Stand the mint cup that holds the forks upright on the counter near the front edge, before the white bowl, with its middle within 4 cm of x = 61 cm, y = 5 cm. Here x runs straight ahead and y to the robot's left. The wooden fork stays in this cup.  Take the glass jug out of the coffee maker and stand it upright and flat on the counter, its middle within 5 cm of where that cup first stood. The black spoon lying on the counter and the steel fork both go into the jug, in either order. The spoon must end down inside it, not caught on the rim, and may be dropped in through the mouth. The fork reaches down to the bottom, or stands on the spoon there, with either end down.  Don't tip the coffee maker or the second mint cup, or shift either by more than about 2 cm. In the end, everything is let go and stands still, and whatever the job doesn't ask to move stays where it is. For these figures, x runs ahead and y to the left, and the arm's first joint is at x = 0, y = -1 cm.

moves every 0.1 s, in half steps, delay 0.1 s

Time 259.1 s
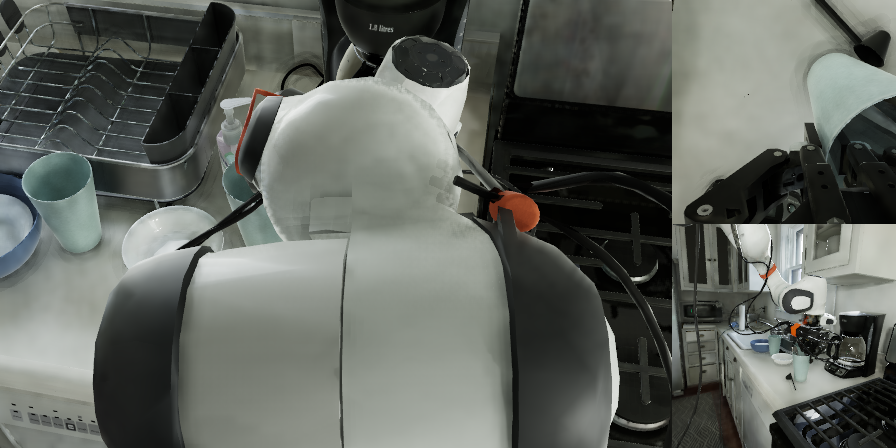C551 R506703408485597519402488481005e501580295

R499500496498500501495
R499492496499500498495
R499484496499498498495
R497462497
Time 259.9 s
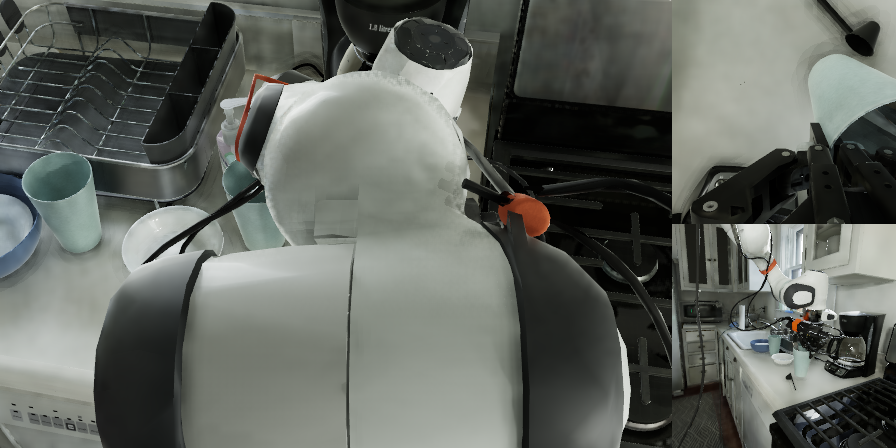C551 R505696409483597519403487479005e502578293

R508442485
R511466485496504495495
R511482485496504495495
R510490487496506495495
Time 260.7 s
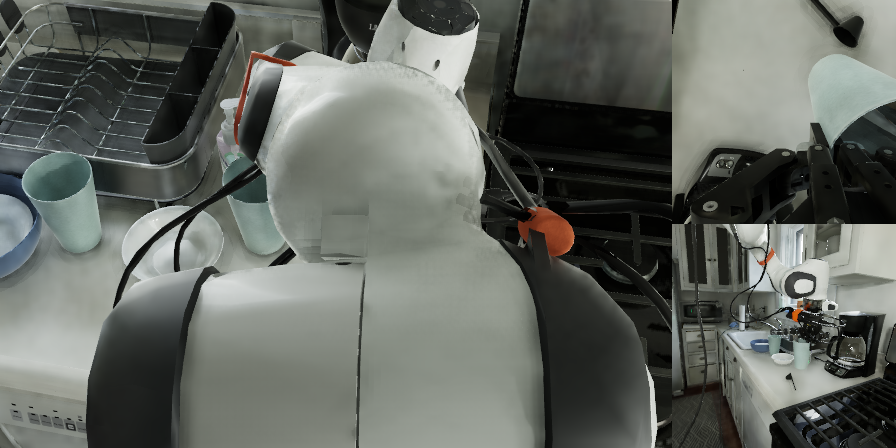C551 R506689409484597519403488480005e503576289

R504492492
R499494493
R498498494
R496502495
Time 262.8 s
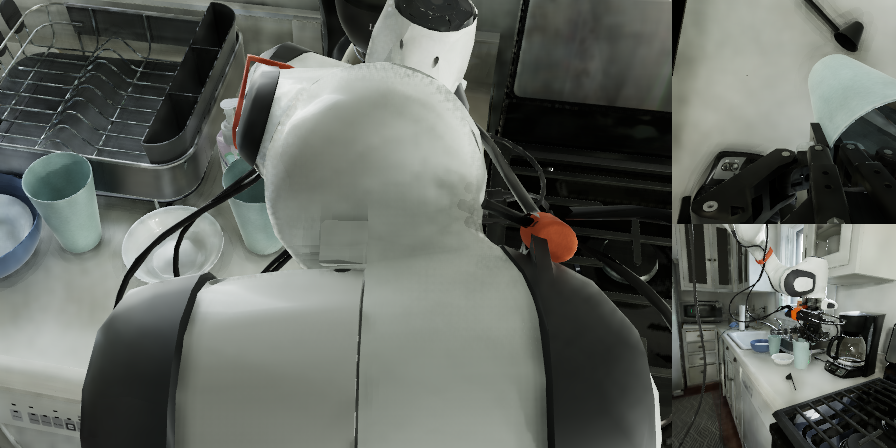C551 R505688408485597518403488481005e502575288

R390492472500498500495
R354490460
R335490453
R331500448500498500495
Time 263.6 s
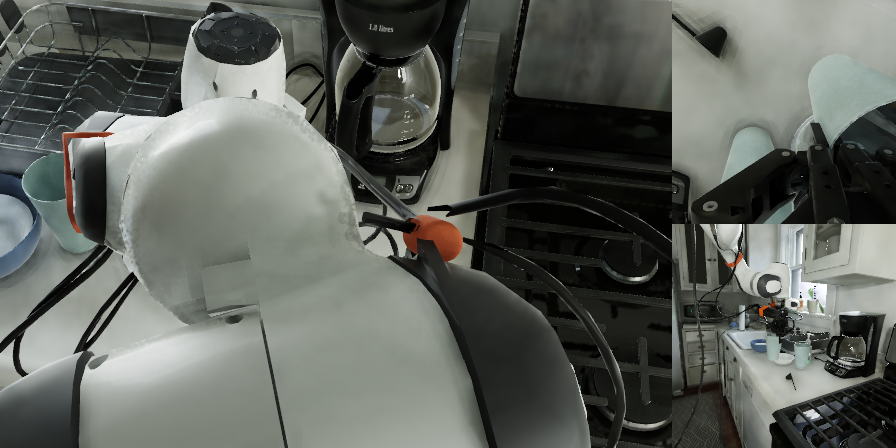C551 R459690396484597518403488478005e494573283

R393562472
R436570489
R467574499
R491560508
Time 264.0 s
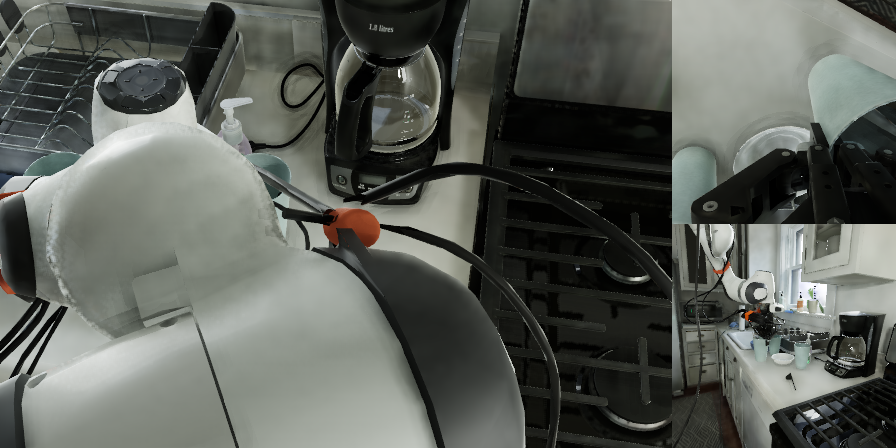C551 R445698391484597518403488477005e490575284

R499544508
R499524508
R498512507
R498506507
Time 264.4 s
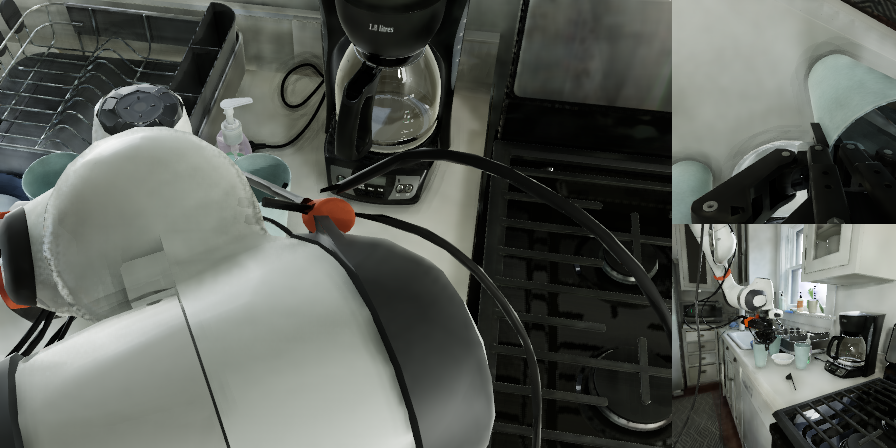C551 R445702392485597518403489477005e488576287

R498506507
R498506507498500501532
R498506507498500501532
R498506507498500501530
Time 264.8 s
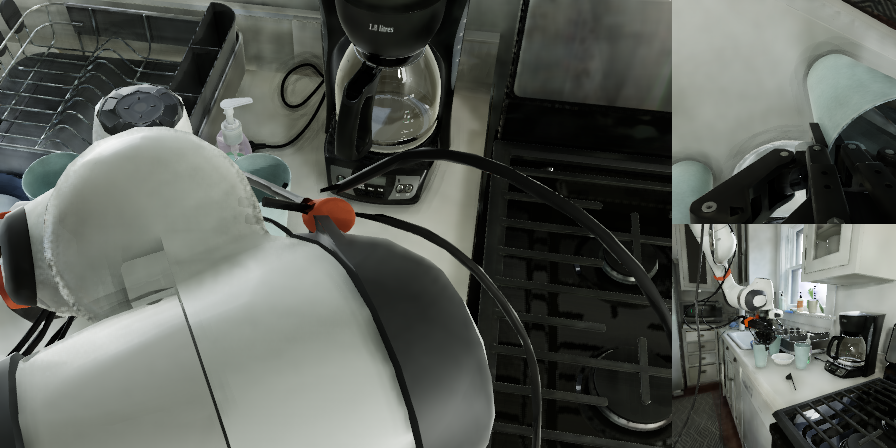C551 R445702392485597518403489477017e488577287

R497506505498500501520
R497506503498500501511
R496504501
R497502500
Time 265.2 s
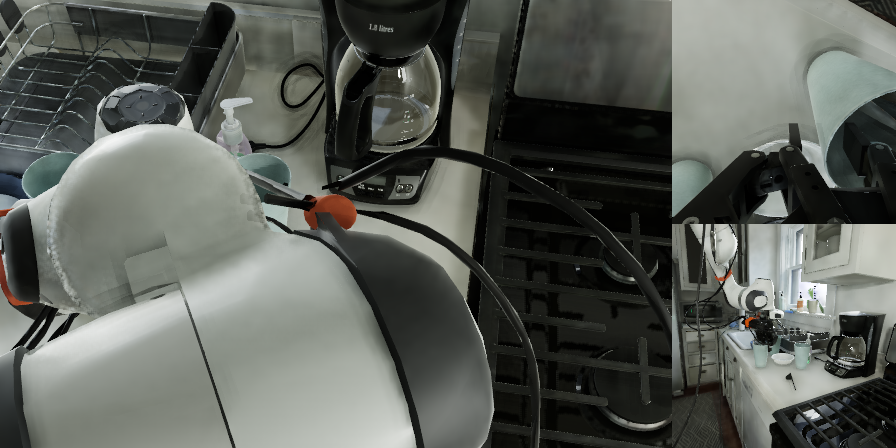C551 R445703393484597518403489478037e488577288

hold
hold
hold
hold
R502486496
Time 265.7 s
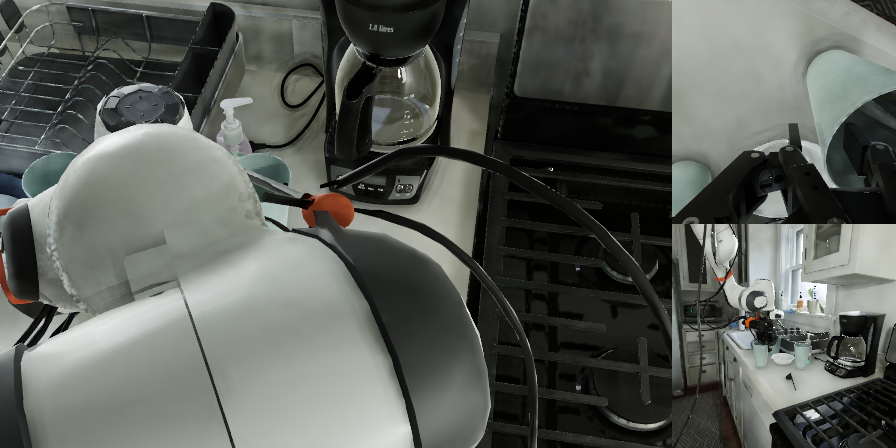C551 R445703393484597518403488478037e488577288

R505474493
R521452488502494499500
R537434479502488499500
R577446477503472497500
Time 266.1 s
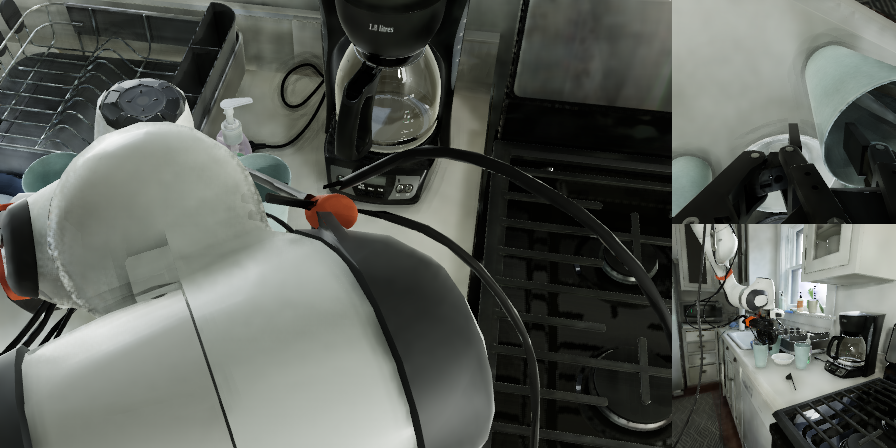C551 R446700394484597518403488477037e490576287

R612466472503456495500
R647504470505442493500
R666534471508432494500
R673550470509428492494
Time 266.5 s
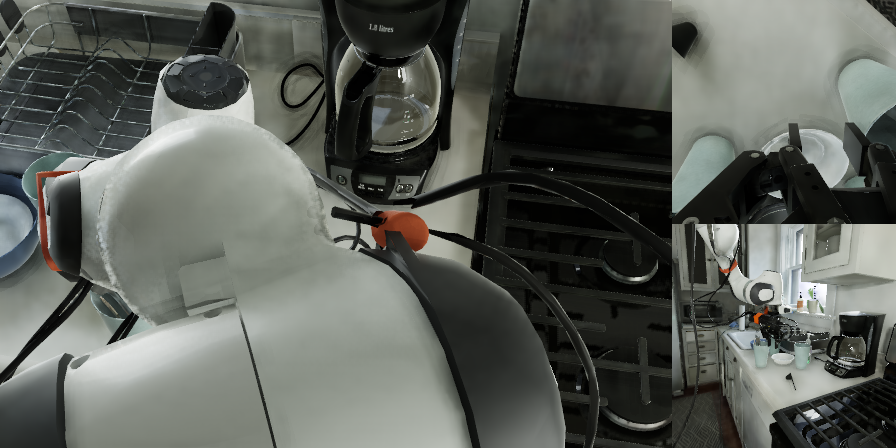C551 R464697393481597517412491454037e495574284

R671556474510424494494
R659554479512428493489
R647552486512430493494
R612544490510444494495
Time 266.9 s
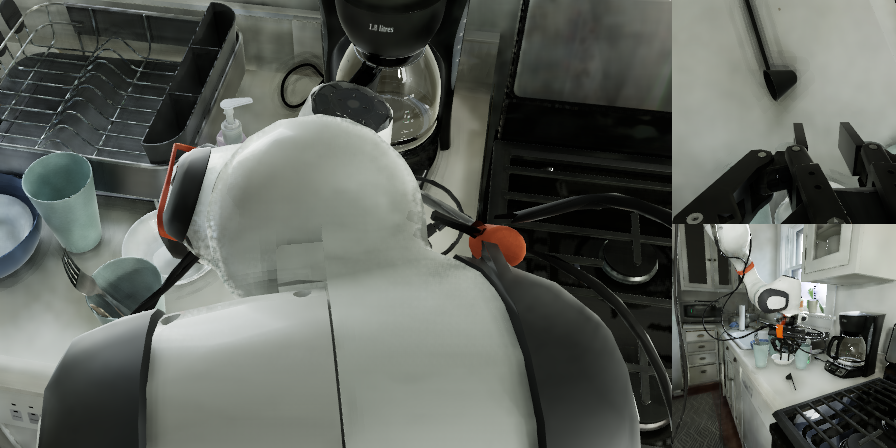C551 R490705391479597514434496425025e501574286

R580534493507458496500
R542520494503474497500
R516508497503484497500
R500500500502490499500
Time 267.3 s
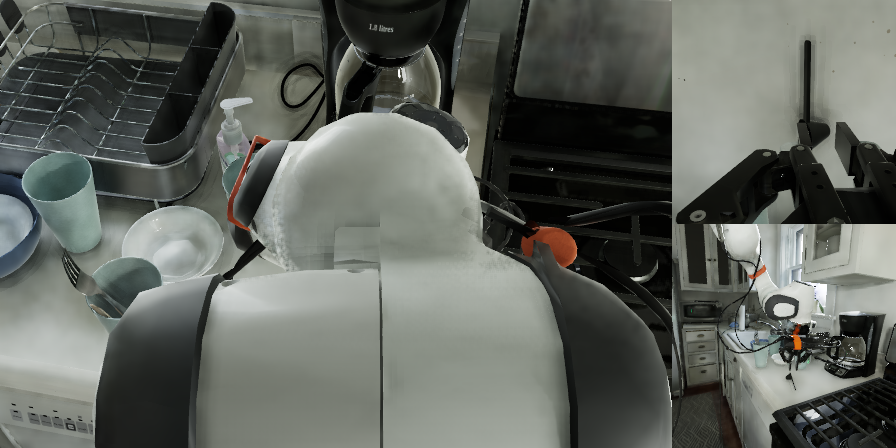C551 R500710389478597513446499416025e504576288

R498498501502494499500
hold
hold
hold
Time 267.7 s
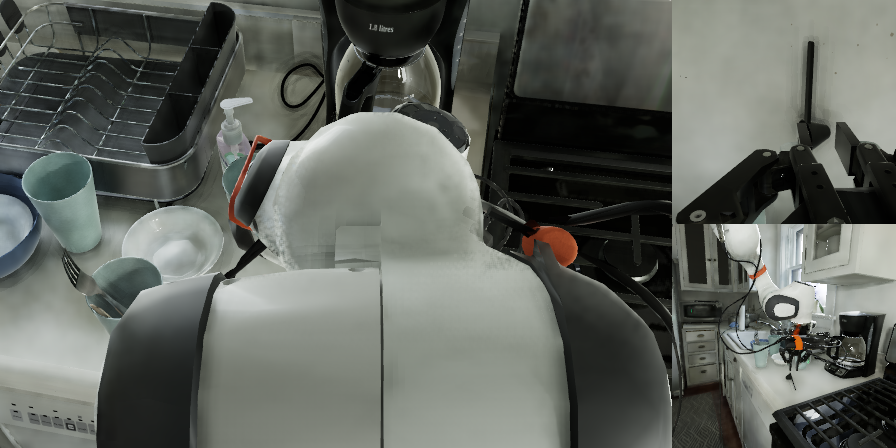C551 R500710390478597513448500415025e504576288

hold
hold
R504500499
hold
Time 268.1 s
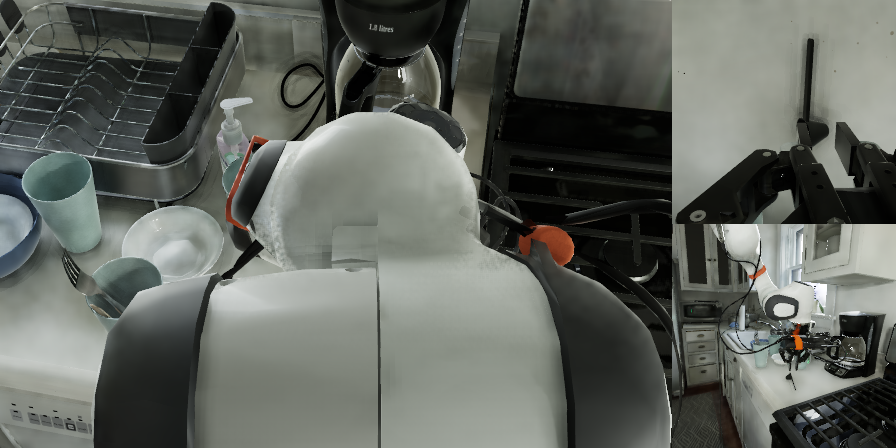C551 R499710390478597513449500414025e504576288

hold
hold
hold
hold
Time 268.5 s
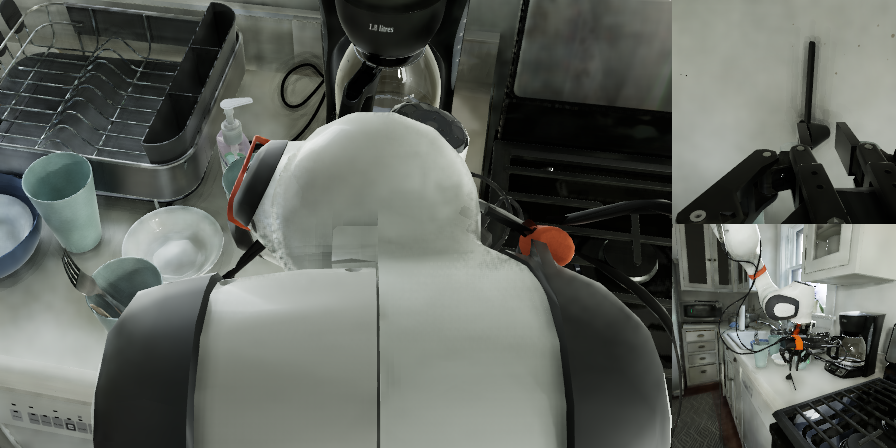C551 R500710390478597513448500414025e504576289

R499508498
R500516500500498500500
R500540500501496502500
R501560502
R502576506503496500500
R504584507503496497500
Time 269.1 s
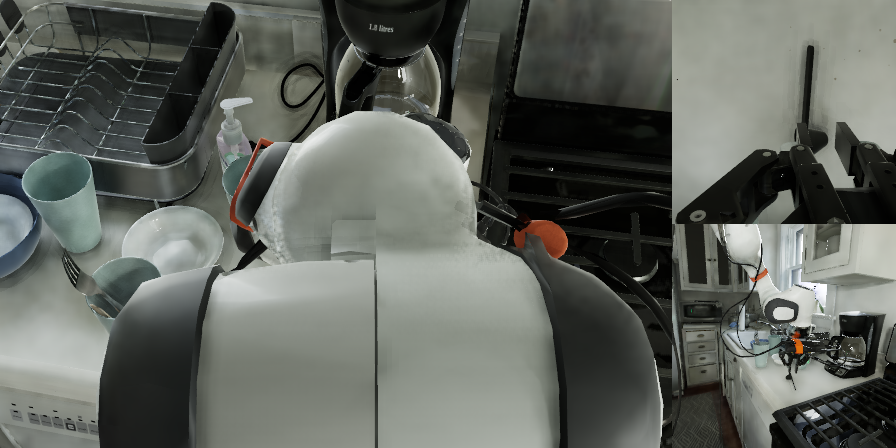C551 R500715389477597512450499413025e504578292

R502574509
R502560512
R500540513
R502526514
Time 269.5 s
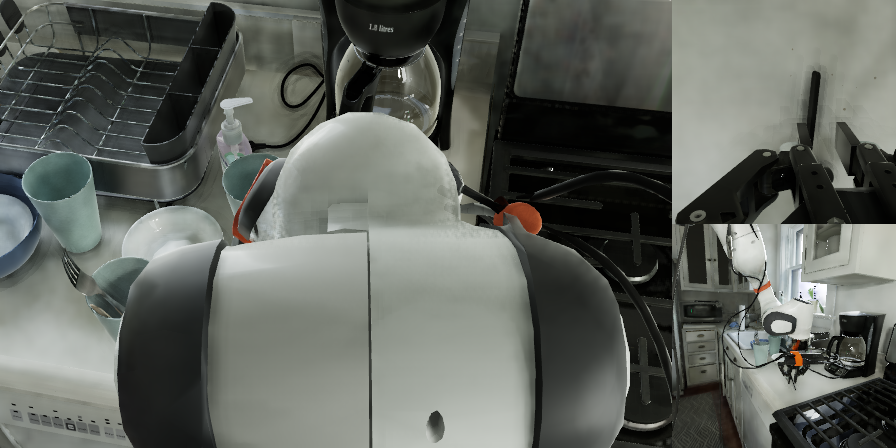C551 R500725388478597511452499412025e503581298

R500512513
R500506513
R501504510504500502475
R499504508504500502475
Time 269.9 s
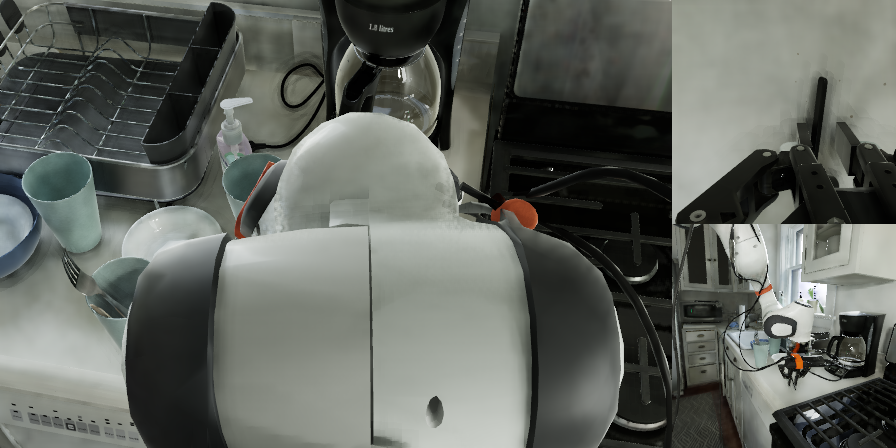C551 R500726389478597512452500412022e504582299

R499504508503500500478
R499504508503500500488
R500504506503500500495
R500504503500500500495
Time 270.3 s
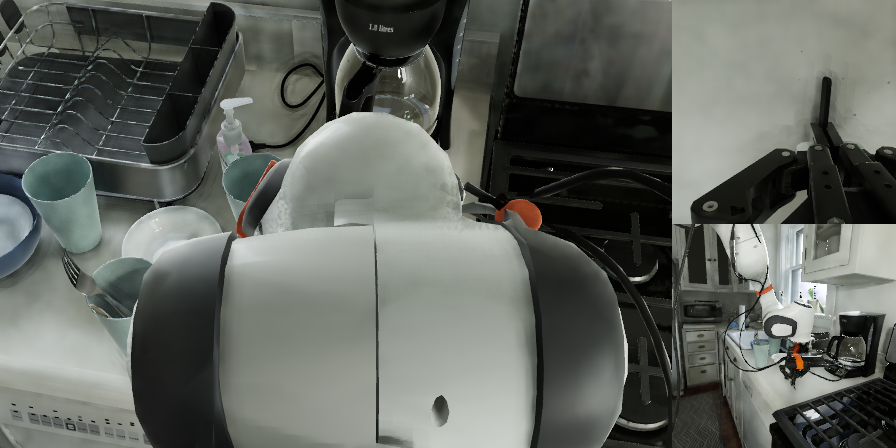C551 R500726390477597513452500412005e504582299

R501498502500500500495
R500492500
R500484500
R500478500
R499472498
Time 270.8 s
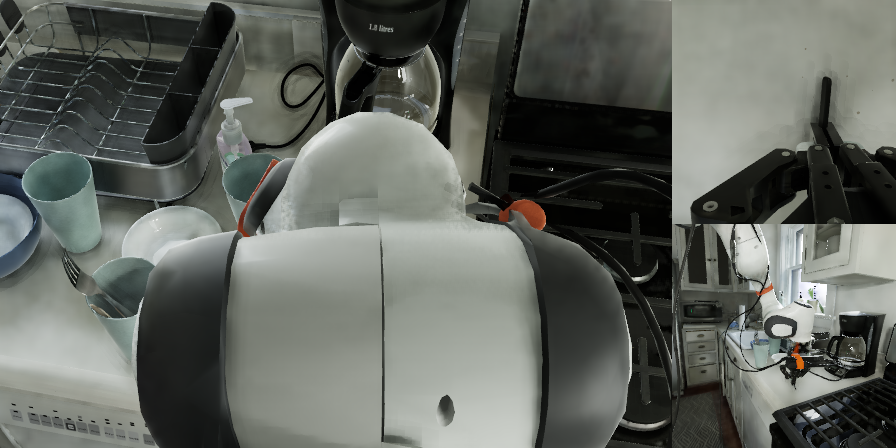C551 R500726390477596513452501412005e504582299

R497468497
R499470493
R499474490
R497478487
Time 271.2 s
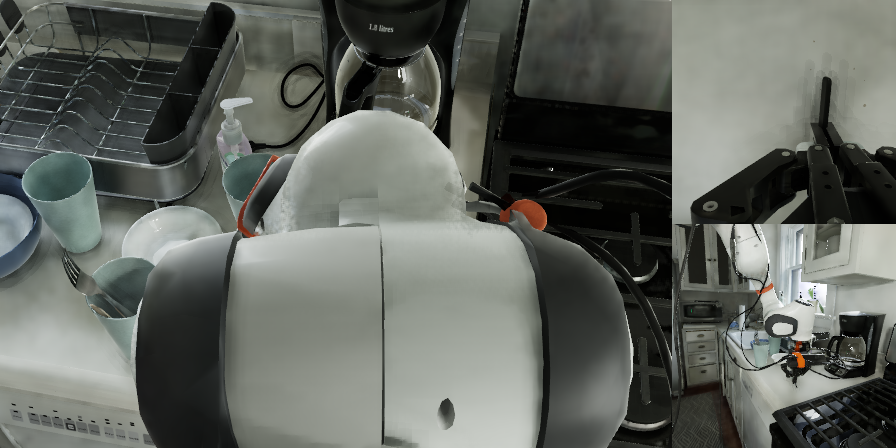C551 R500724392477596515452502412005e504582299

R498480486
R498482486
R498482486
R500482487
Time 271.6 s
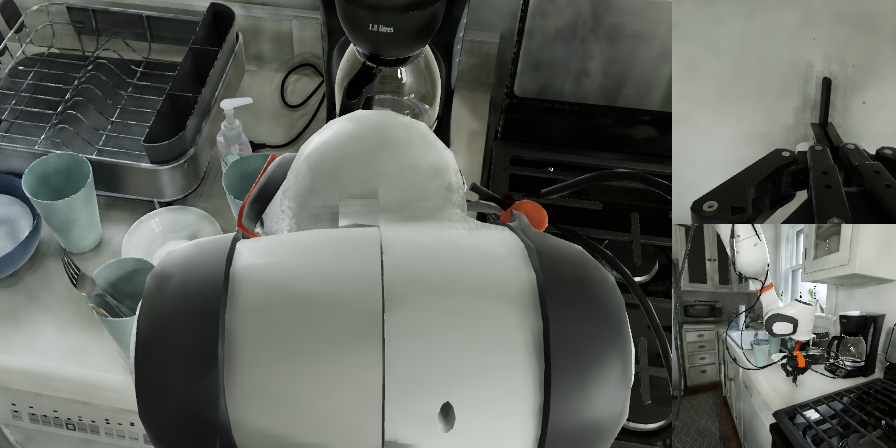C551 R499724391477596514452501412005e504582298

R503488487
R504494489
R502500490
R500504494
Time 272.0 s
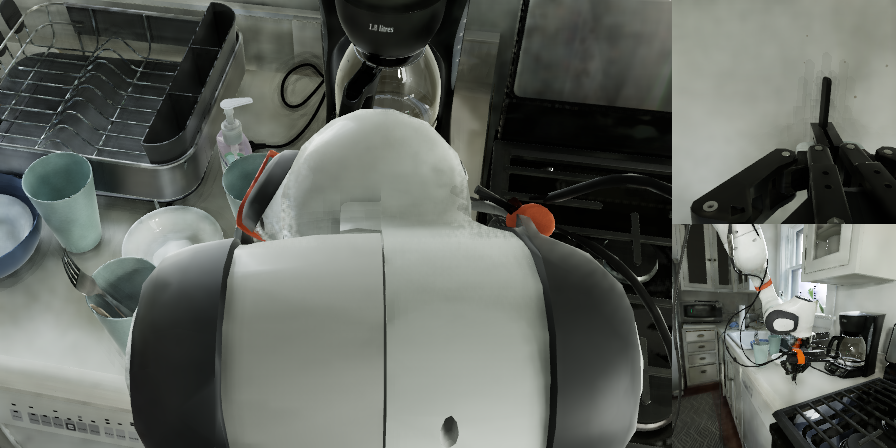C551 R500722390477596513452500412005e504581297

R497504497
hold
hold
R501500504
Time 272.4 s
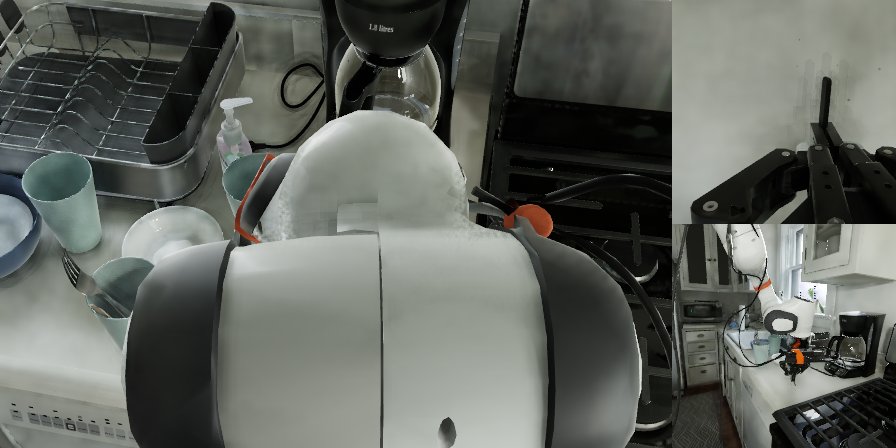C551 R499722389477597512452500412005e504580296

R503500503
R503500503
R501500504
R501500504
R501500504
R501500504
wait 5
R492502496500504500495
R482502491500510500495
R459504477500522500495
R438506460500532500495
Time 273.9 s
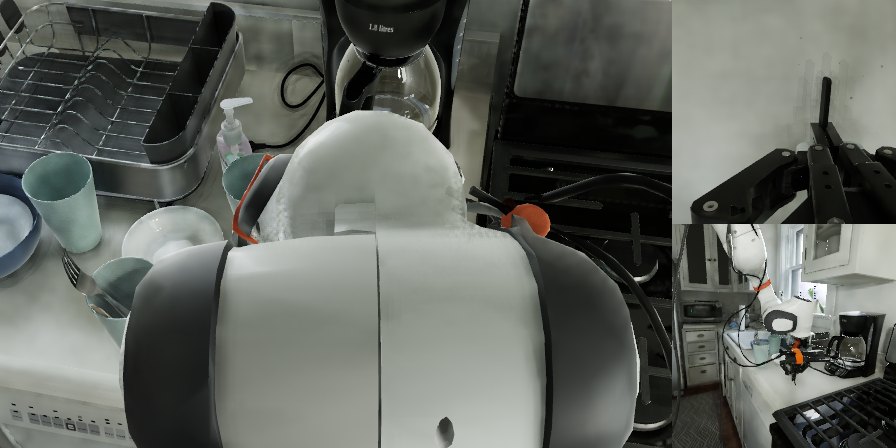C551 R499722390478597514448501414005e503580296

R424510449498538501495
R417510442500540503495
R435512450501534504495
R455516459501526504495
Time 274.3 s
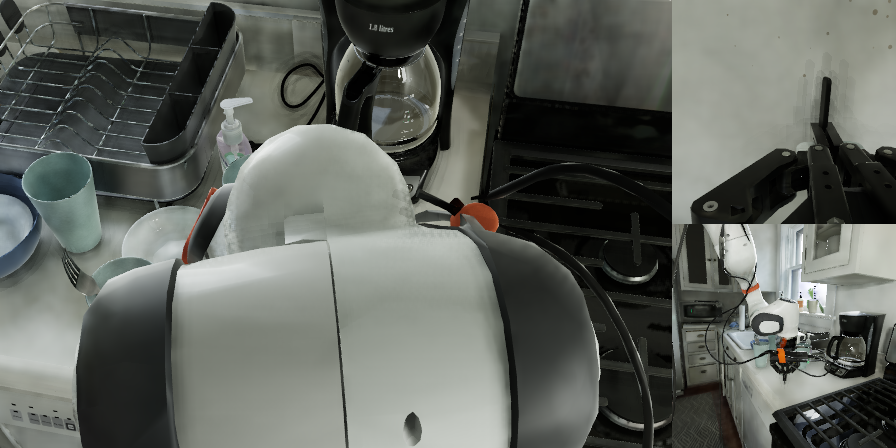C551 R487725384482597517435501424005e499579295

R478516471500516503495
R495514481500512503495
R498510488500508503496
R498508491500506503496
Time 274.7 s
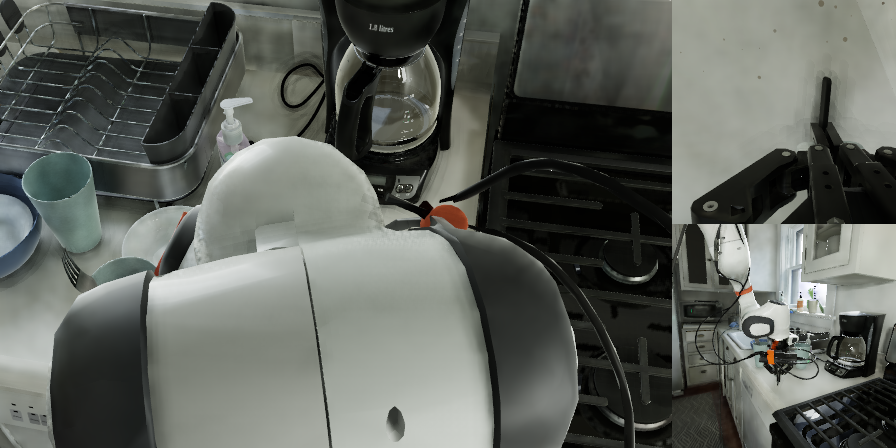C551 R485726382482597518431501428005e498579294

R496506493
R495506494
R495506494500504503520
R495506494500504503520
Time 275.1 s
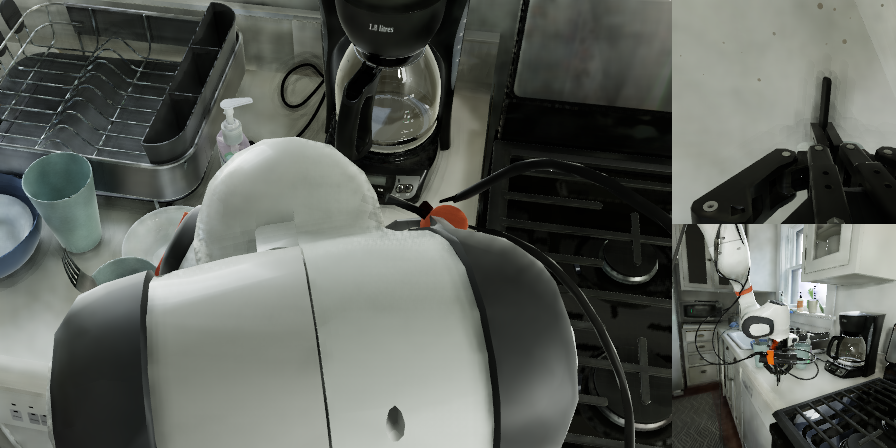C551 R485726382482597518430501428005e498579294

R498506494500502503519
R499504496500502500509
R502504499
hold
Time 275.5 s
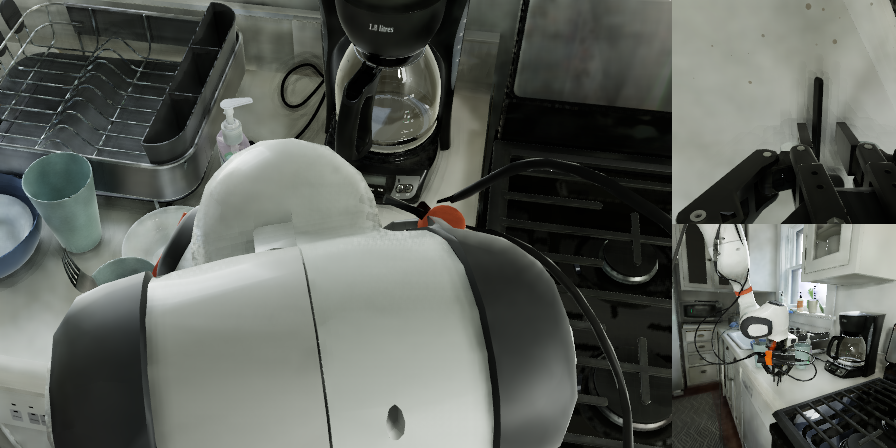C551 R484727381482597519429500430025e498579294

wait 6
R505492496
R506480495
R511454504501506502500
R516426513503512500500
R519400544506530500500
R518384568507546502500
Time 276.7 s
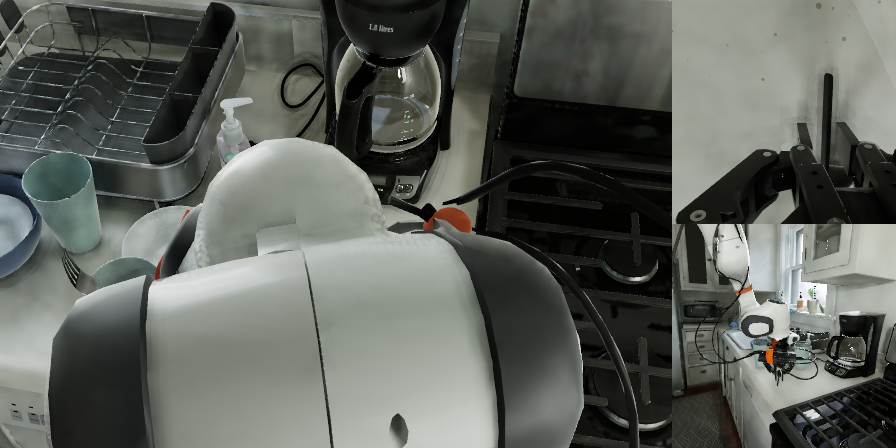C551 R487722384484596522425503434025e498578292

R513382596509560505500
R510388617511570507500
R511396632511574507500
R513404637509578505500
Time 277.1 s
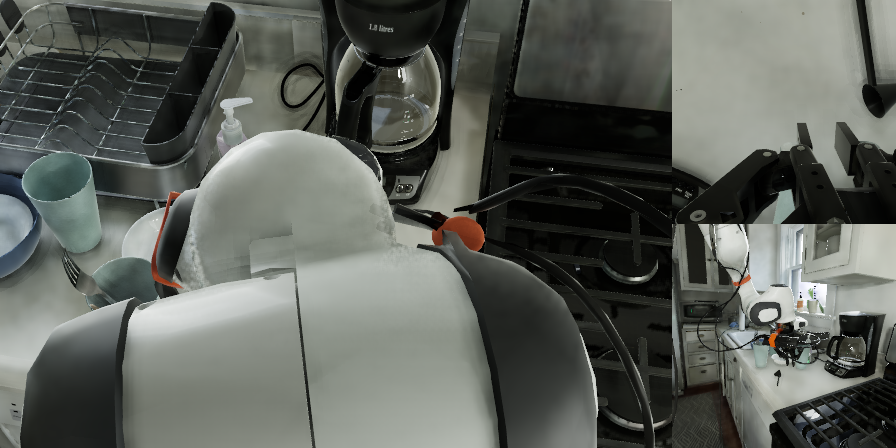C551 R490705400491594534407505463025e496576289

R516410643509580505511
R520416648508580504511
R523418653508580501519
R526418656510582499510
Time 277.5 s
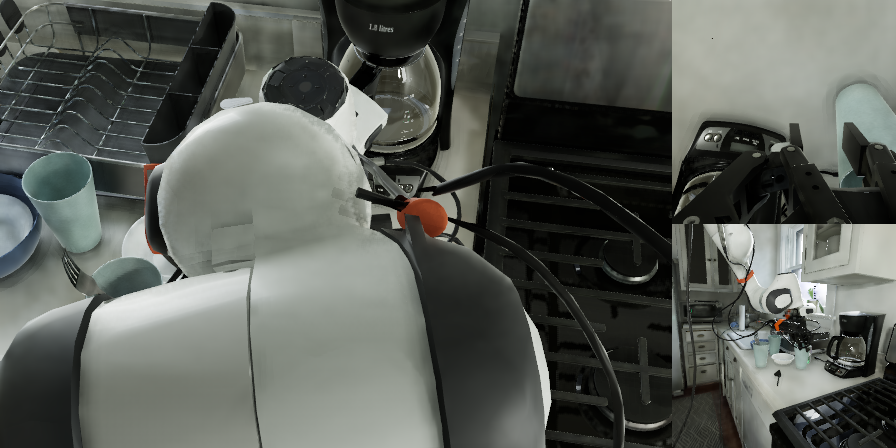C551 R492692420502591541400501502037e491579292

R526420650509578498519
R524424641509572495511
R520440614506556495510
R518452590505544493500
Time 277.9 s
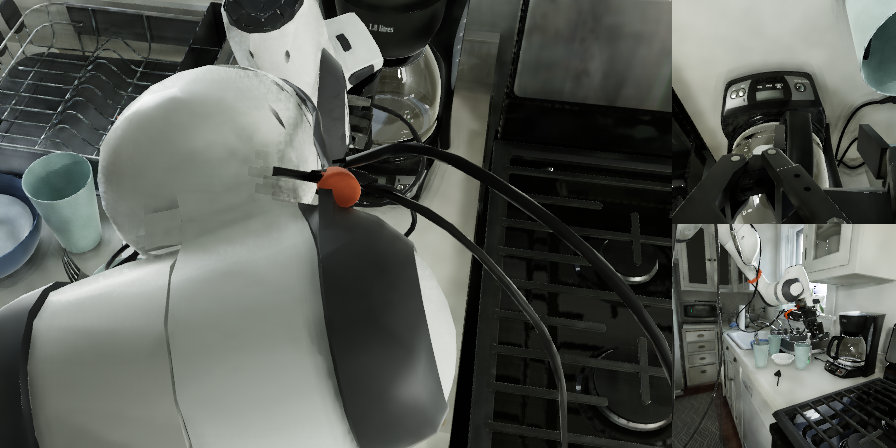C551 R495682439514589543407497537057e485585299

R515470555502528493500
R514478532499518493500
R512482514498510491500
R509482505498506494500
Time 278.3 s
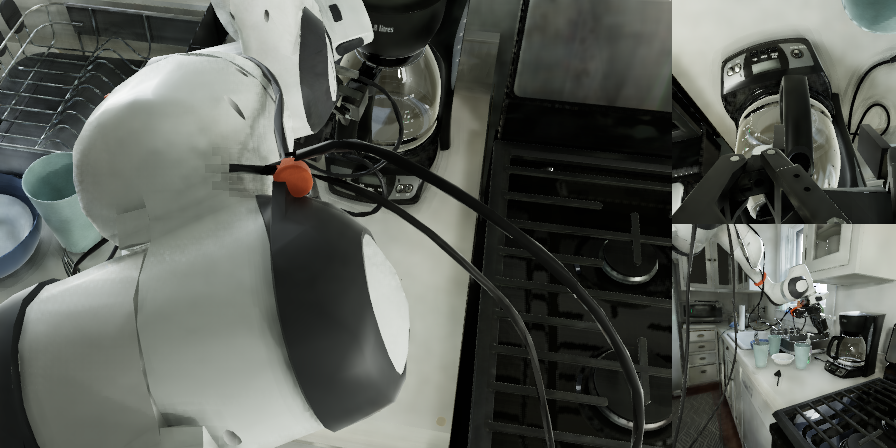C551 R496680446519588543411497546057e481590304

R508482501498506494500
R507482499496506495500
R507484499496504495500
R503490500
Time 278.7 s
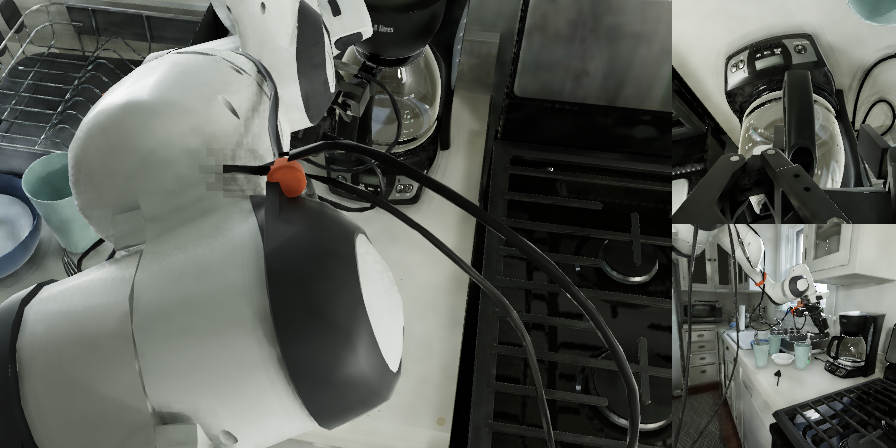C551 R496678446521588542412499548057e481591304

R503496500
hold
R502504499
hold
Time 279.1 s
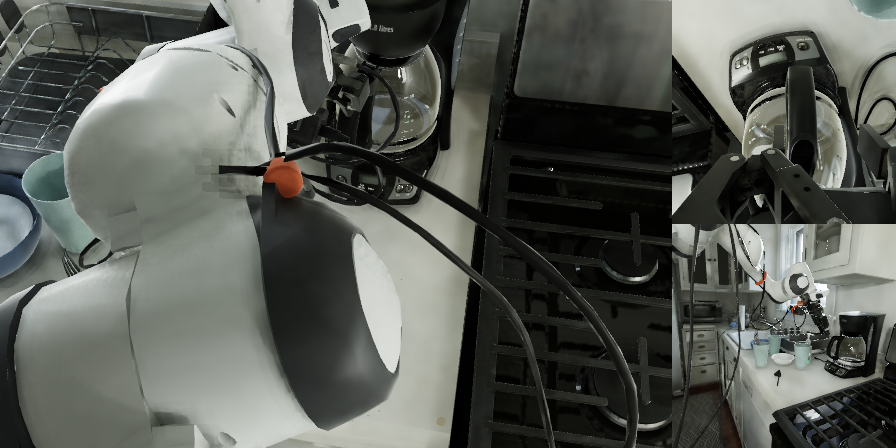C551 R497678446523588541412500548057e481591304

hold
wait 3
R504500507
R510500515
R527504535
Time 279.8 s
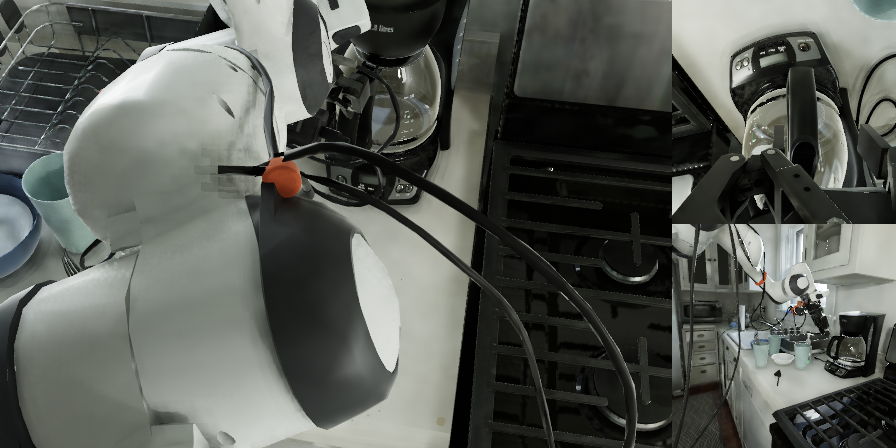C551 R497678446523588541412500548057e481592305

R541508555
R545522564
R539534569500498503500
R526550562
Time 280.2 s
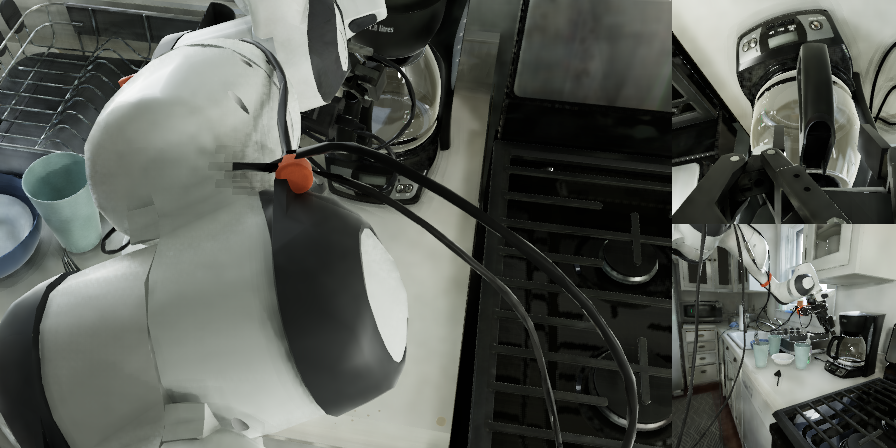C551 R504678452526587541413502550057e482596310

R514560554500496506500
R504564546500494506500
R501560541500494506500
R498546535501494507500
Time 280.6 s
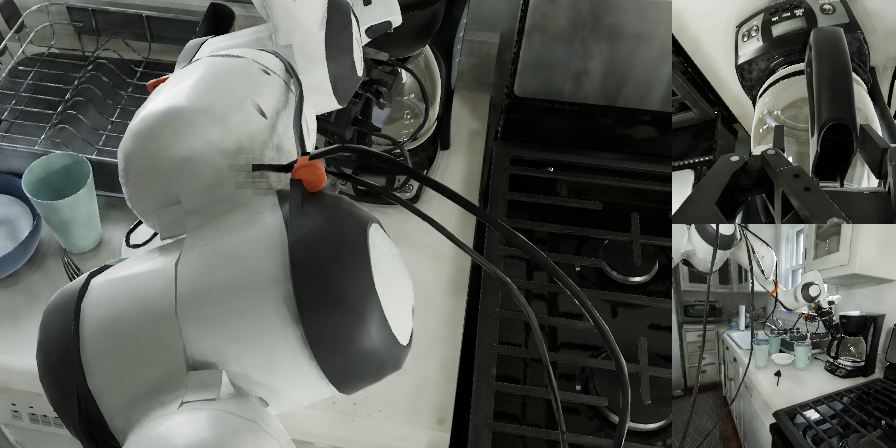C551 R508687458527588540414503551057e484603316

R497534531501494507500
R496520524502494506500
R494510518502494506500
R492506515502494509500
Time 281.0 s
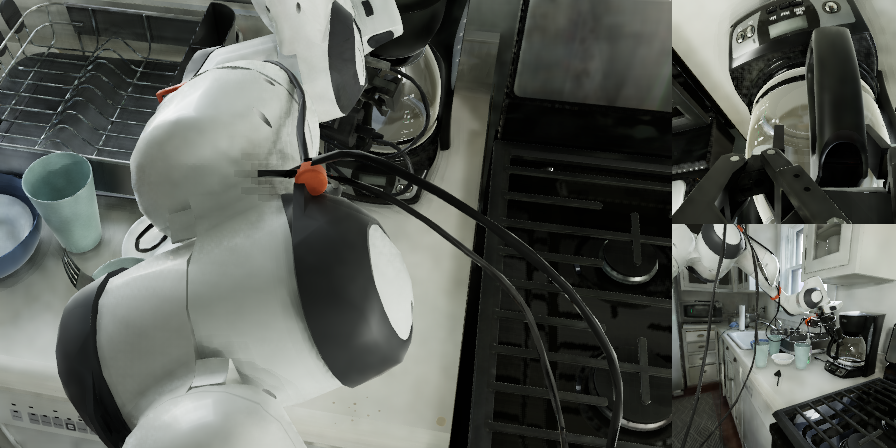C551 R509691460527587540414503551057e484607318

R492504512502494509500
R493504511502494509460
R492504509501494507460
R494504508502494506460
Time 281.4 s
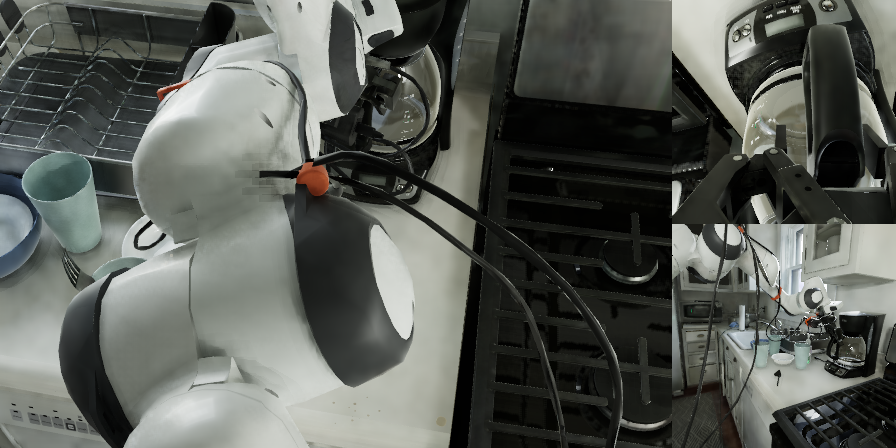C551 R508691461525588541413502550044e484607319

R495502507501496504460
R501502504501498502466
R500502503501498502471
R501502502500498500471
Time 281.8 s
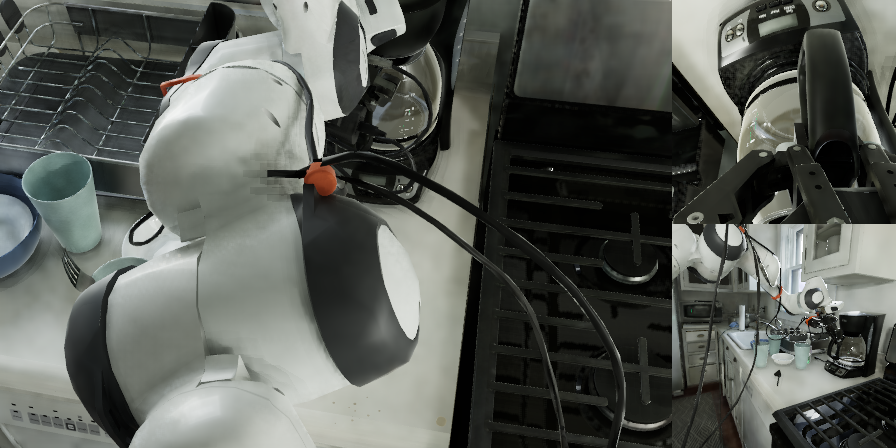C551 R507691461523588541413500549029e485607319

R501502502500498500471
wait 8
R501500502
R501498502
R501494502
R501492502
R501490502
R501488502
R501488502
R501488502
R501488502
R501488502
R501488502
R501488502
R501488502
R501488502
R500488494
R498488486
R496488467
R492488447
R488488417
R483488389
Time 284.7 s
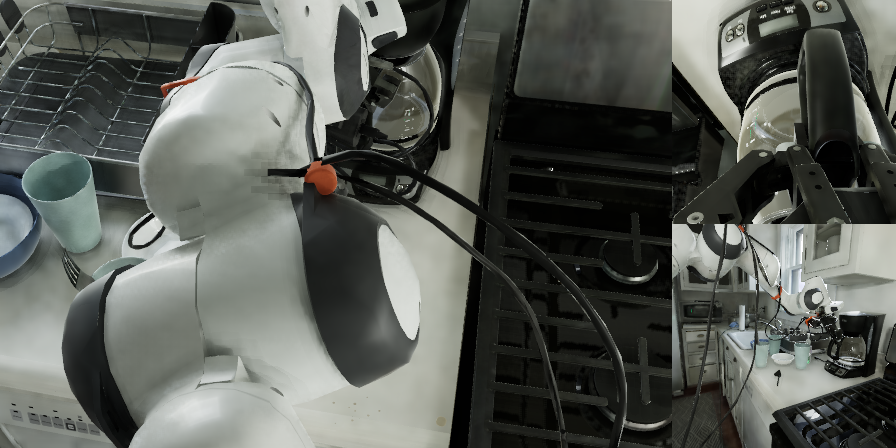C551 R507691460522588543412499548029e484604317

R485488369497492500490
R487490357494488500490
R496492352494476500490
R505494353493468498490
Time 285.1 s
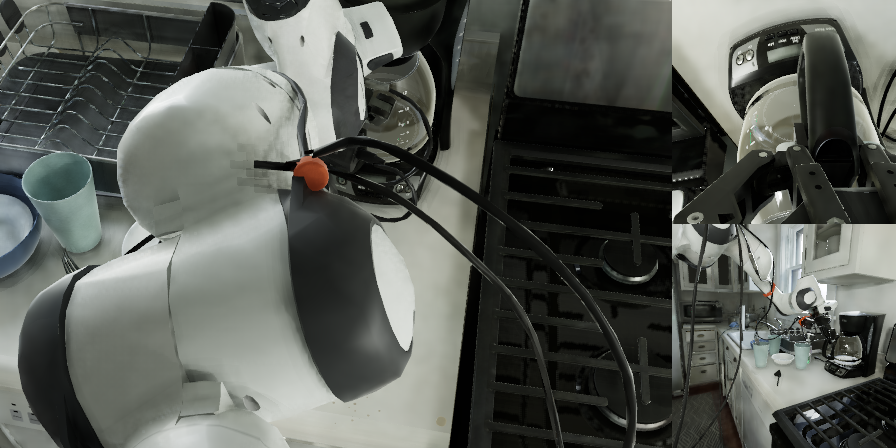C551 R505690448520587545410499543029e484595310

R510492359494458500490
R508490366496450501490
R507486371498444501490
R505484376498442501490
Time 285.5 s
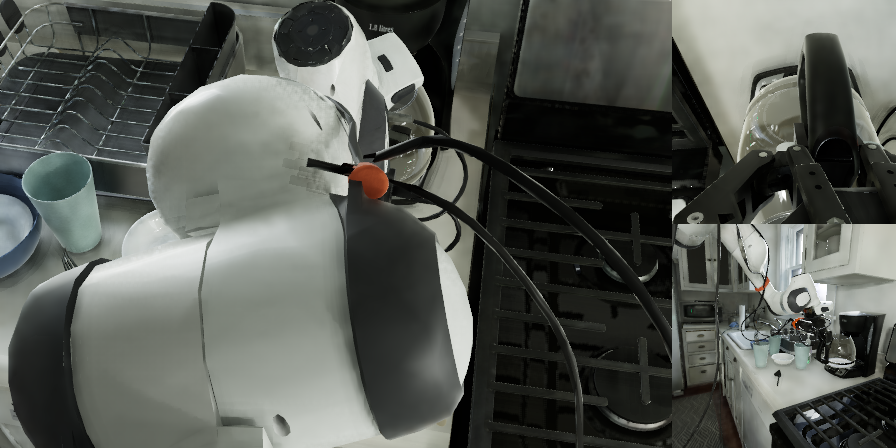C551 R507691434511588546403501522029e491585301

R505482378500442503490
R502480381500442503490
R502478384501442502490
R503476388503444500490
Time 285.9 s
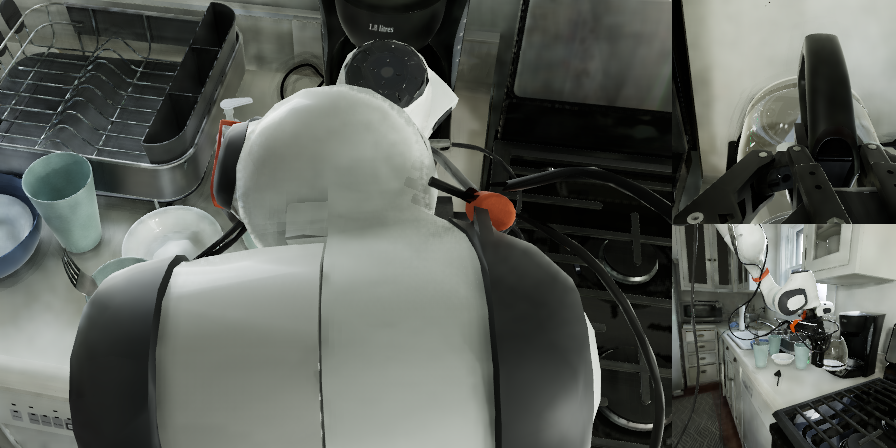C551 R510692421496589546400499493029e501578293

R504476390503444497490
R504476390502442499490
R503476391502442499490
R502474394501444502490
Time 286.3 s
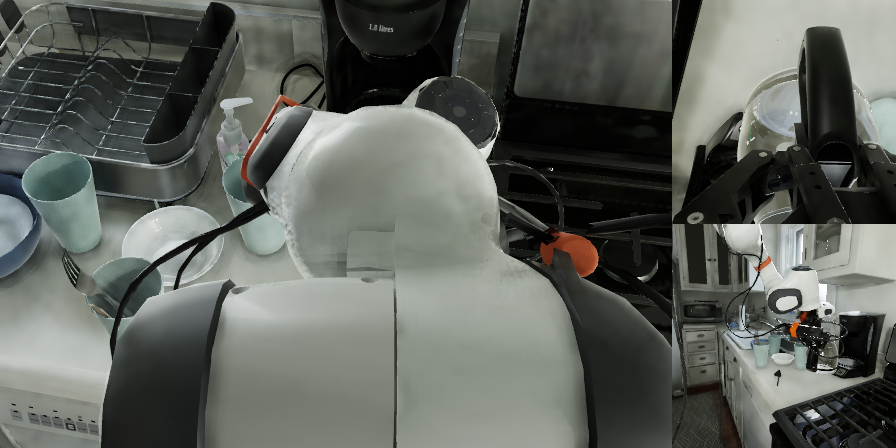C551 R512692408483589543406499465029e506574285

R498482405503450500490
R496490414501456502490
R490506432501466502490
R486518446501476502490
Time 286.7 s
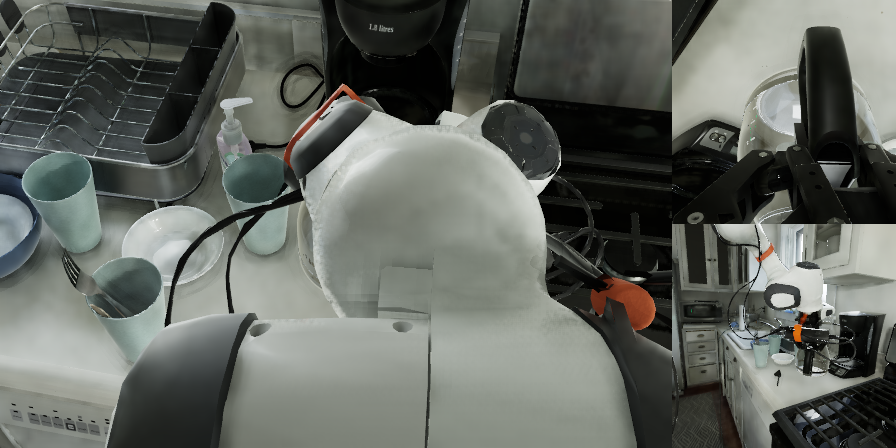C551 R514693397474588539417500444029e507572280

R485526463501486502490
R485530476501492502490
R487524485
R492518491
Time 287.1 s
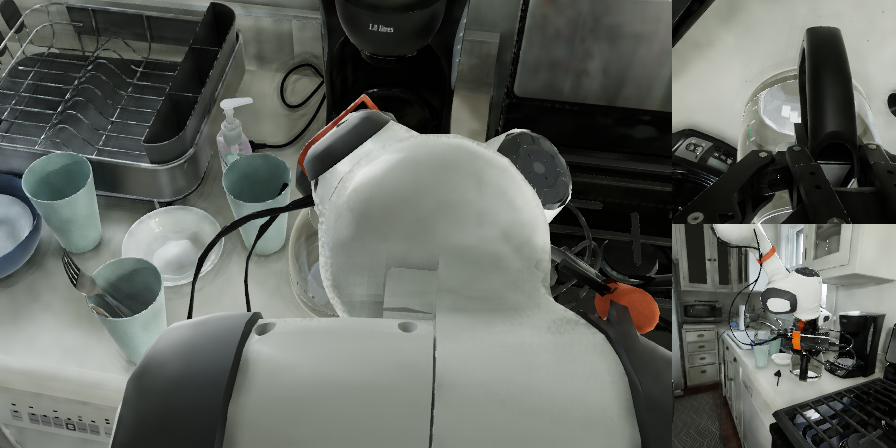C551 R512699394471588537421499439029e507572280

R498506494
R499498496
R497490497
R497488497
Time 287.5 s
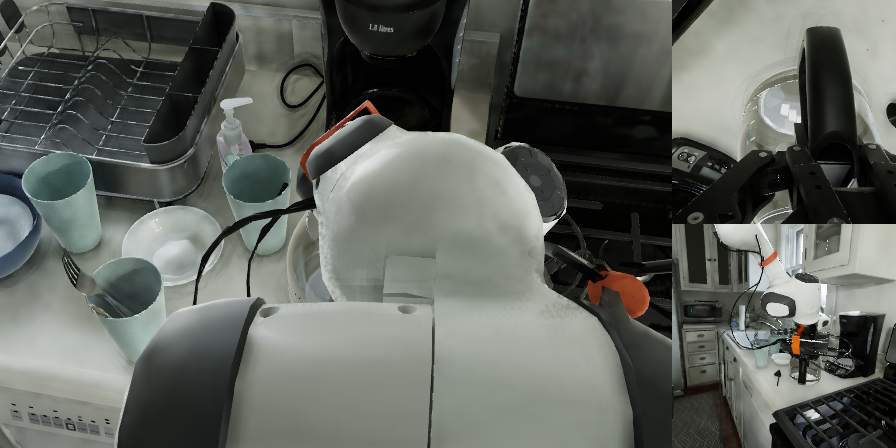C551 R512701393471588536421499439029e507573282

R497486497
R497486497
R497488497
R498488494
R498490494
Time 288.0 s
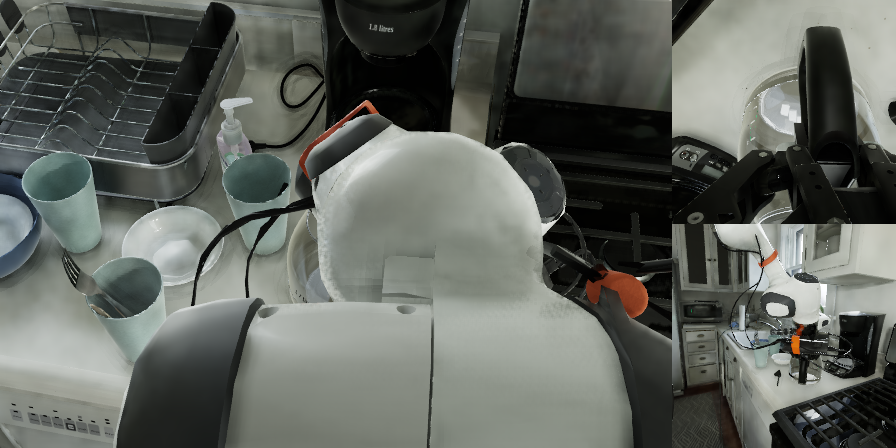C551 R512701394471588537421500439029e507573282

R498492494
R498496491
R498500494
R499502496
